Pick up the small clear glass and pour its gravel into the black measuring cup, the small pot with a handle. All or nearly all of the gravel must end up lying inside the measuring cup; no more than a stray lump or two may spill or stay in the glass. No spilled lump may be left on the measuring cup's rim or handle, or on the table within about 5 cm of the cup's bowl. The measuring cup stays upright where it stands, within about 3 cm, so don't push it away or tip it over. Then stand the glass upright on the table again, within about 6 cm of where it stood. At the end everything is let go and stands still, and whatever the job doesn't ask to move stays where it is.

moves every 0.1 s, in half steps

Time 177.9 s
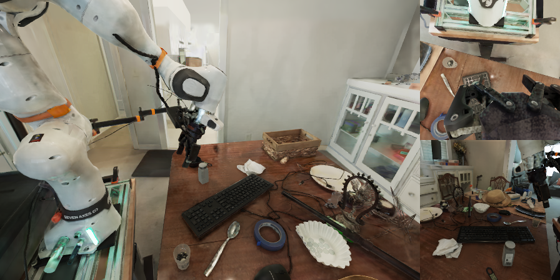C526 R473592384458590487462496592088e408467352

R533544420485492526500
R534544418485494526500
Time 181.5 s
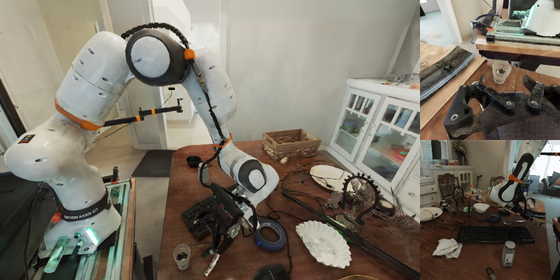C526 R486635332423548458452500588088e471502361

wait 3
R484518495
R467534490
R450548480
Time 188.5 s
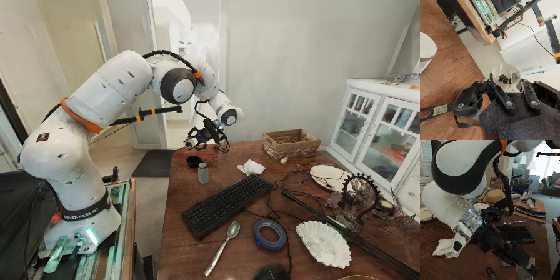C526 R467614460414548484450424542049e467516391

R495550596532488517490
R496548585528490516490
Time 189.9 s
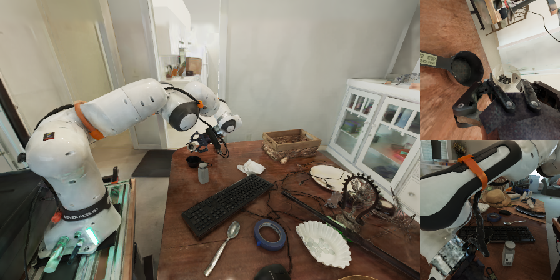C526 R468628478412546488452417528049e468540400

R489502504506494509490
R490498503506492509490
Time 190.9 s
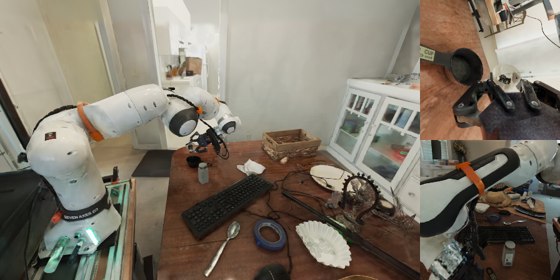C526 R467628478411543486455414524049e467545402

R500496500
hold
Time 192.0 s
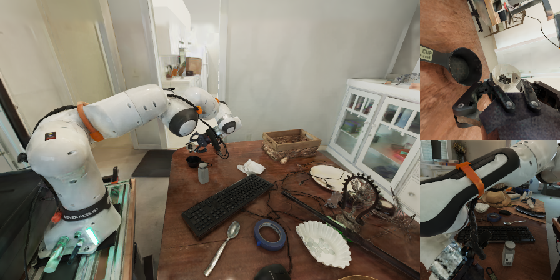C526 R466628478411543486455414524049e467545402

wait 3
R501500498513496500490
R500504497524490501490
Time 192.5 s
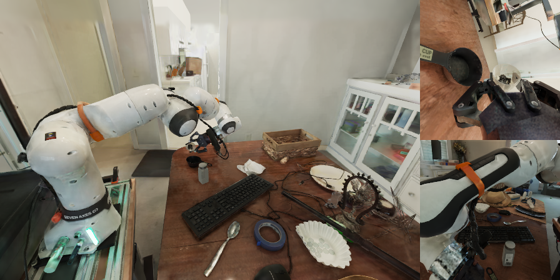C526 R466628478411543486455413522049e467545402

R498508496538484503490
R497512498546480505490
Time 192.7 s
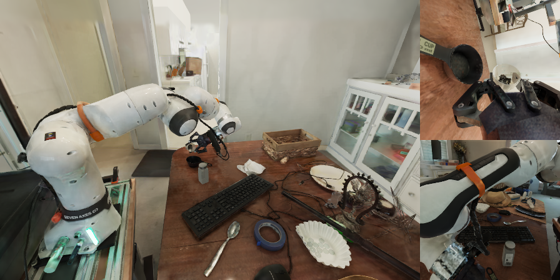C526 R466629478411543486456411513049e467545402

R498514496551476506490
R498514493552474504490
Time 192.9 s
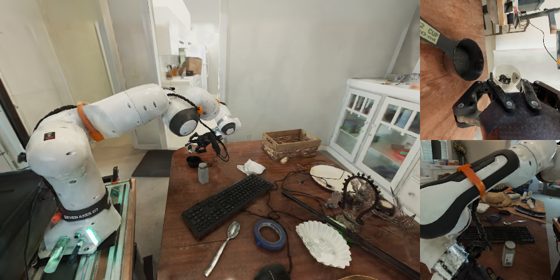C526 R465629478410542487458409500049e468545401

R500512493549476504490
R502510491548478503490
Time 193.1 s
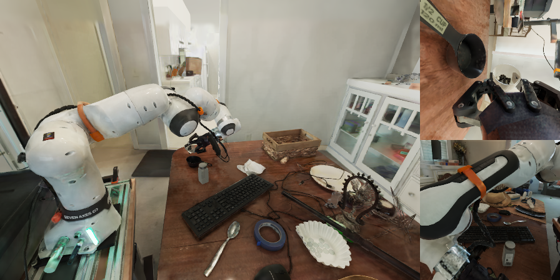C526 R465630477410542487460409487049e468544401

R503508492543480502490
R504506491539480502490
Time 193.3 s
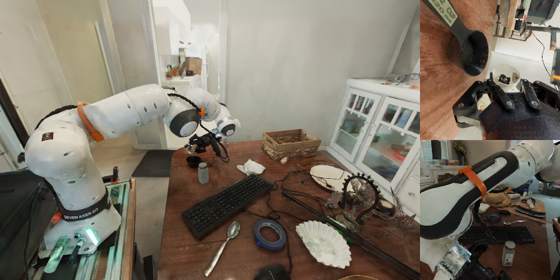C526 R465630477410542487462411476049e469544400

R504504491537482500490
R503504492537482500490
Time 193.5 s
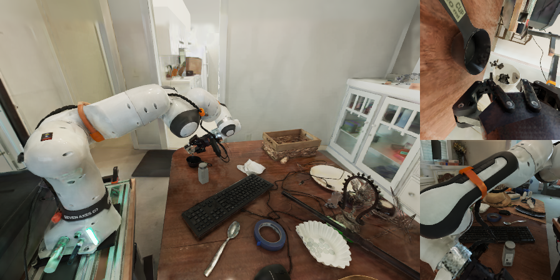C526 R464630476410541487465412467049e469544399

R503504492536482499490
R503504490536482499490
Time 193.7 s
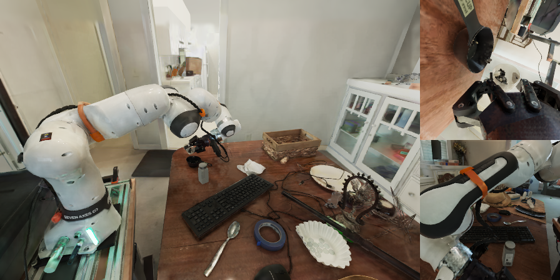C526 R464630476410541487467415459049e470544399

R506502489536482499490
R506502489536482499490
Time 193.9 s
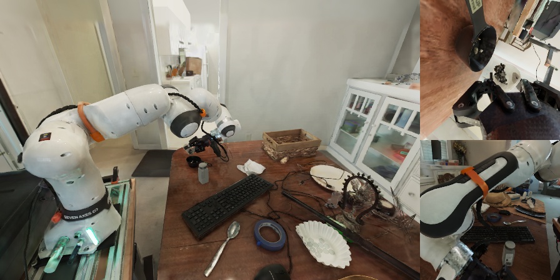C526 R464630475410541487470418451049e470543398

R506502489536482499490
R506504489536482499490
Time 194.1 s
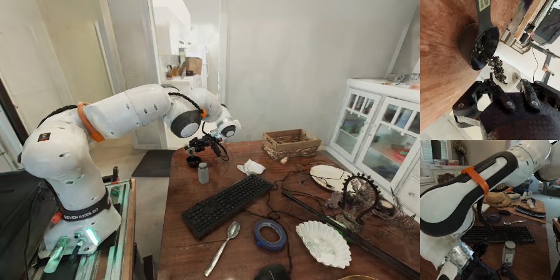C526 R464630475410541487472422444049e471543397

R506504489537482500490
R506504489537482500490
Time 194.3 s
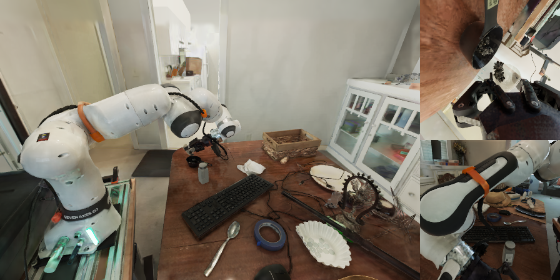C526 R464630474410541487476426437049e471543396

R507504490537482500490
R507504490538482499490
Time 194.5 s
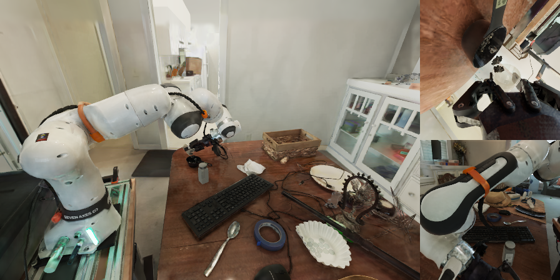C526 R464630473410541487479431430049e472542395

R507504490541480498490
R508504489543480500490
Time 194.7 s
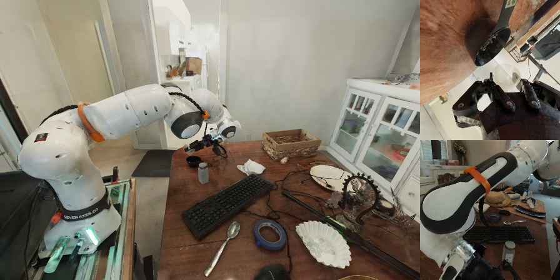C526 R464630473410541487483438423049e472542395

R508504489544478501490
R510504487544478501490
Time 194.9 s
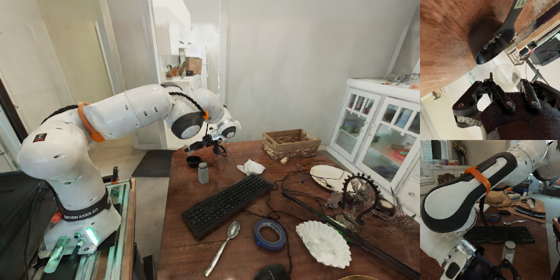C526 R464630472410541486488446417049e473542394

R509506492537482500490
R508506493530486497490
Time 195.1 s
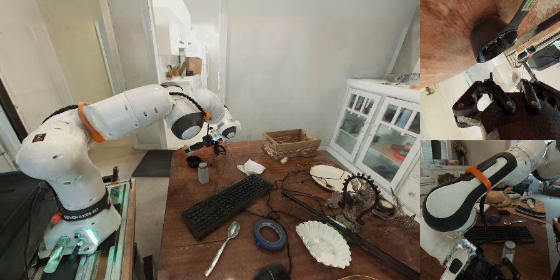C526 R464629471410541486492452413049e474542393

R507506498521492496490
R507506500514494495490
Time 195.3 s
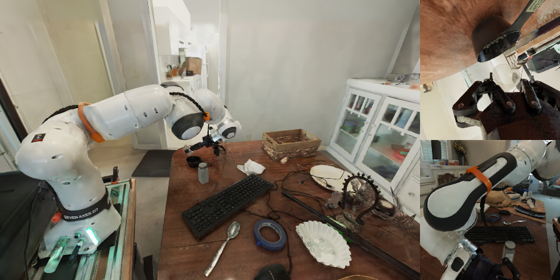C526 R464630471410541486493455411049e474541392

R508504499509496494490
R510504500509496494490
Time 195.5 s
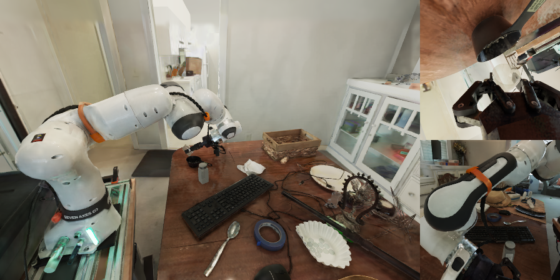C526 R464630471410541486493456410049e474541392

R510504500508496493490
R507504500506498495490
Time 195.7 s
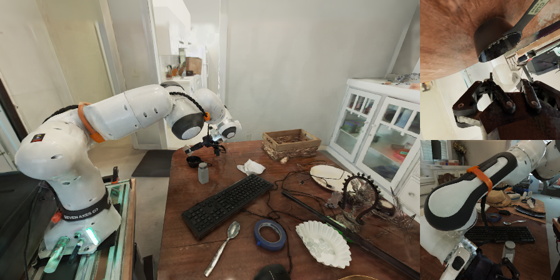C526 R465630471411543486494458409049e474541392

R506502499
hold
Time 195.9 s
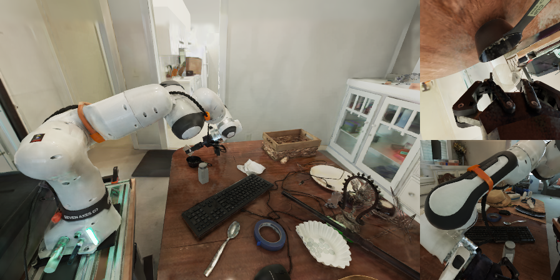C526 R465630471411544487494459409049e474540391

hold
hold
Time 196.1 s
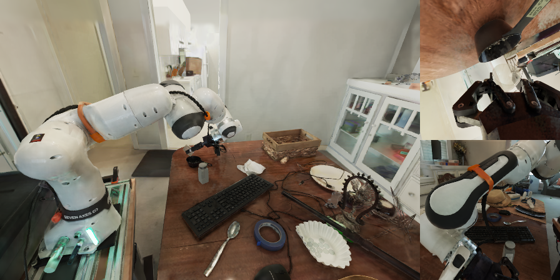C526 R465630470411544487493459409049e474540391

hold
hold
R499500502458520496490
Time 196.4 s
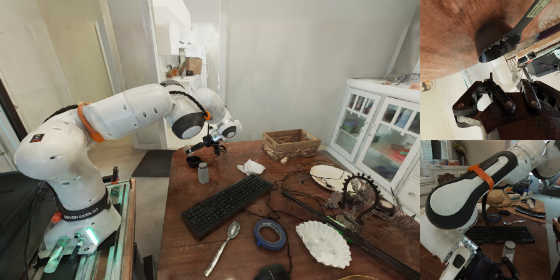C526 R465630470411544487493458410049e474540391

R499500502417540488490
R499500502383558482490
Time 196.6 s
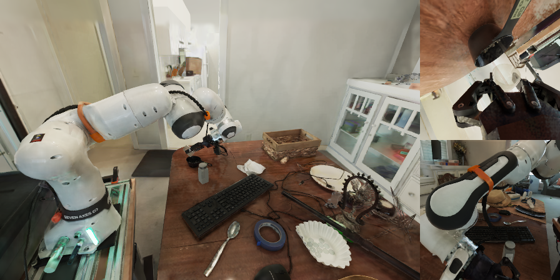C526 R466631470411544487483441421049e474540392

R499496504367566481490
R499466484399548484490
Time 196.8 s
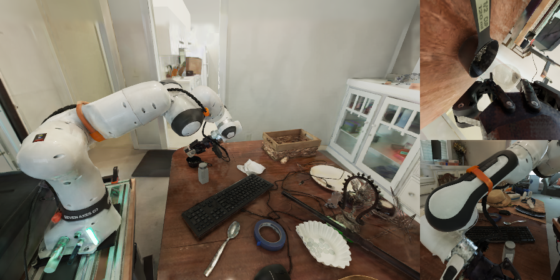C526 R466631470411544487469421446049e473538393

R500436463434530491490
R501416438456518495490
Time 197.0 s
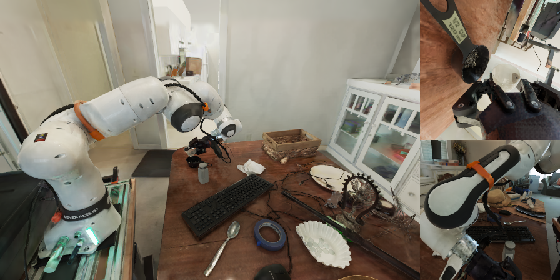C526 R466628468412545486464416461049e473534393

R502404421461516496490
R500410410461516496490
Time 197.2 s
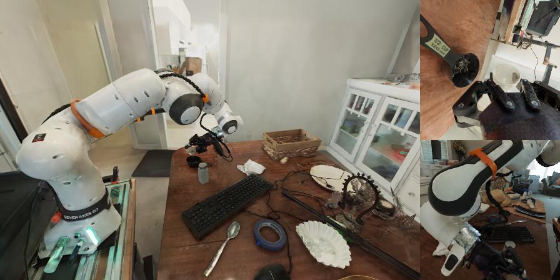C526 R467623463412545485461414468049e472527390

R495416406460516497490
R491426406458514496490
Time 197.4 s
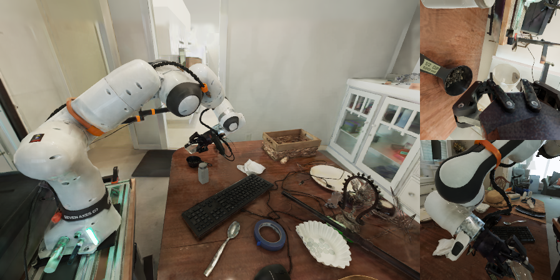C526 R469618456413546484458412477049e472520386

R488432406458514496490
R487438408458514496490
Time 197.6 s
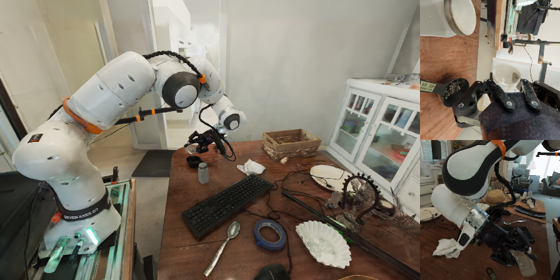C526 R469614449413546482456411486049e471514383

R488440409458516496490
R491442408461516496490
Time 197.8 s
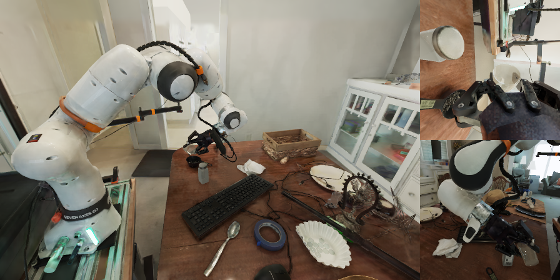C526 R469611442413546481454411496049e469509381

R491446408461516496490
R494448408460516493490
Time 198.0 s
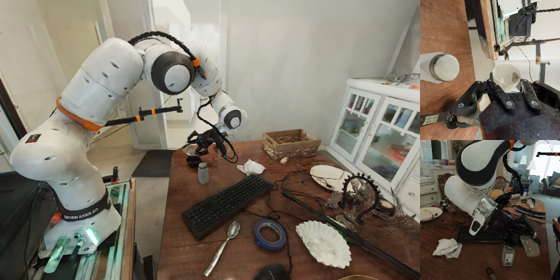C526 R469609435413546480452412505049e467504378

R494452408460514493490
R495454406459514492490
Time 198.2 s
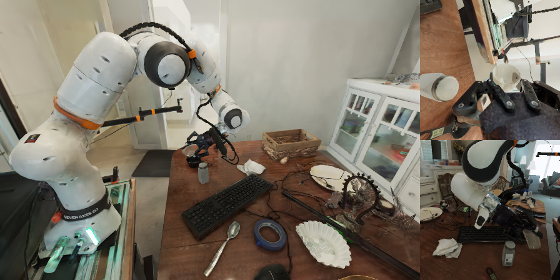C526 R469607428413546479451414514049e465500376

R496458405459512492490
R498462406460512490490
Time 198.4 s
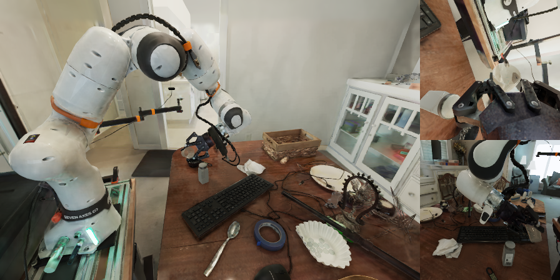C526 R469605420414546478450417523049e463496374

R499464404460512490490
R499466404460512490490
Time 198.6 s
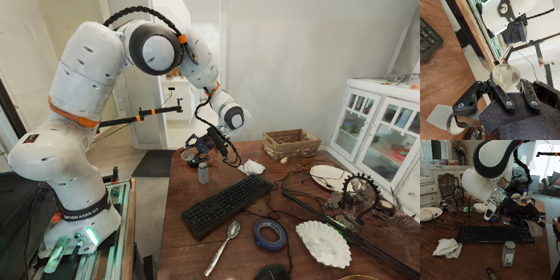C526 R470604413415546476448420532049e461493372

R500468407460512490490
R500470407460514490490
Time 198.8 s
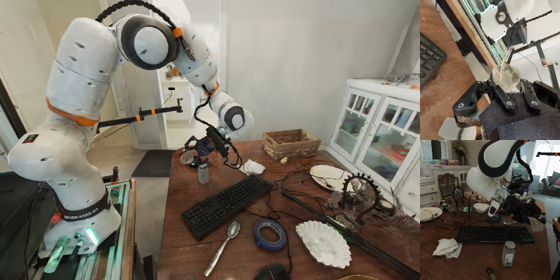C526 R470603405415546475447425540049e459491370

R501472408461514488490
R502474411461514488490
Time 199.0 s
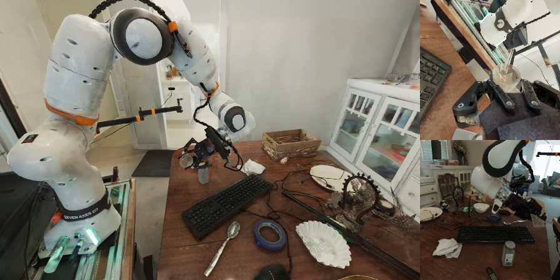C526 R470603398415546473447430548049e457489369

R504478411462514487490
R504484411462514487490
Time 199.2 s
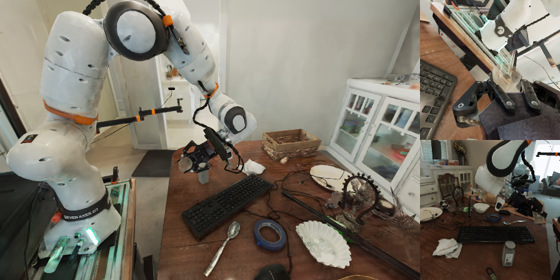C526 R470602390416546472447436555049e456487367

R505488414461514486490
R506494415462514484490
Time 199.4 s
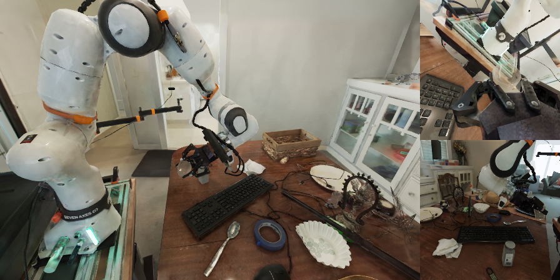C526 R470601382416545470447442562049e454485365

R510500417463514482490
R511502418464512481490
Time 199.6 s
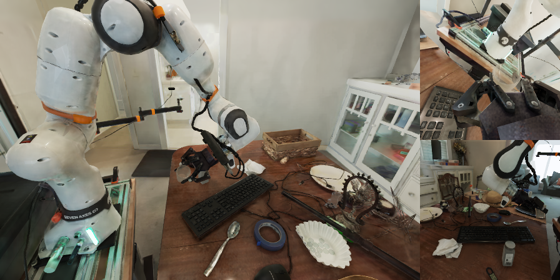C526 R471602375416545469447449568049e454484364

R512506417464514481490
R512510417463514480490
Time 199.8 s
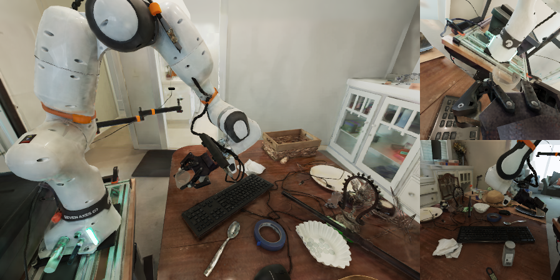C526 R471603368417545467447457573049e453484363

R514512418463514480490
R514518418463514480490
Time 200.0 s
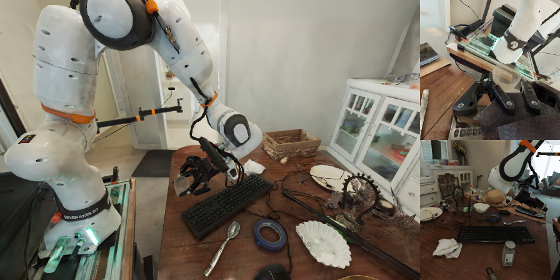C526 R471604360418546466448465578049e453483361

R514522421463514480490
R516524422464514481490
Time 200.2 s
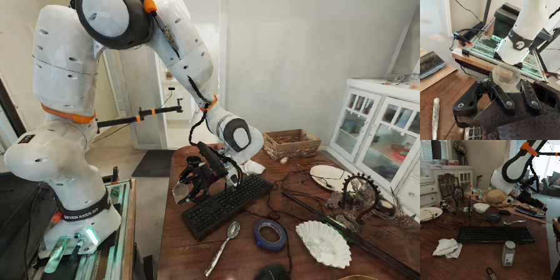C526 R471606353419546465449473582049e453483360

R518532423466514479490
R518540426467512480490
